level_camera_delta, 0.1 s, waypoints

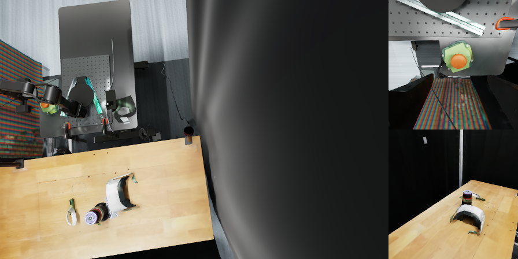R -883 1106 343, -3 100 1, 11 1 -99, 85. Camera 1259, 0 99 16, 100 0 0

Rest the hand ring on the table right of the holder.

done
